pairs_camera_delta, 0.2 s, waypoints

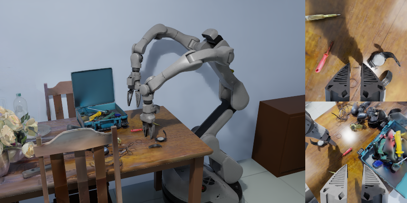R -139 24 1939, -8 99 14, -92 -13 36, 60. L -26 232 1799, 1 93 36, 72 24 -65, 43. Camera 850, 0 -94 -34

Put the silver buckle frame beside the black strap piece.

R: position x=+0 y=+0 z=+0 rotation rx=+0.0 ry=-0.1 rz=+0.0 grip=+1 | L: position x=+0 y=-1 z=-2 rotation rx=-0.1 ry=-0.3 rz=+0.1 grip=+1
